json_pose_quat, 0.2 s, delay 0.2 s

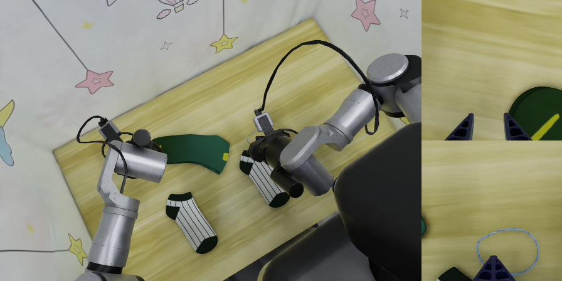R 318 -97 59, 59 -6 -81, -10 -99 0, 0. L 477 241 74, 40 6 -91, 14 -99 0, 27. Camera 177 166 1002, 22 -14 -97, -55 -83 0
{"right": {"position": [0.318, -0.097, 0.059], "rotation": [0.014, 0.949, -0.049, 0.311], "gripper": 0.000}, "left": {"position": [0.477, 0.241, 0.074], "rotation": [0.015, -0.976, -0.069, -0.206], "gripper": 0.027}}

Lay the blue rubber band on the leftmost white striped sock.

{"right": {"position": [0.318, -0.107, 0.050], "rotation": [0.015, 0.951, -0.049, 0.305], "gripper": 0.024}, "left": {"rotation": [0.016, -0.976, -0.068, -0.205], "gripper": 0.028}}
